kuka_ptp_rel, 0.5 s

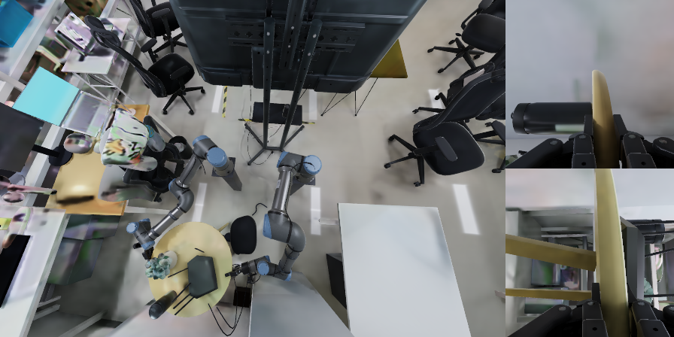R joints 80 -169 -59 -132 -33 90, -750 193 718, -39 92 0, 1 1 100, 21. L joints 51 -212 34 -181 205 -90, -737 762 718, -90 -43 0, 0 0 -100, 20. Camera -348 -12 2058, 28 7 -96, 10 -99 -5

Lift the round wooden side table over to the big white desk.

R: PTP_REL {A1 -0.02, A2 -0.30, A3 0.20, A4 0.11, A5 -0.02, A6 0.00}
R: GRIP(10.8)
L: PTP_REL {A1 0.00, A2 0.02, A3 -0.38, A4 0.36, A5 0.01, A6 0.00}
L: GRIP(7.1)
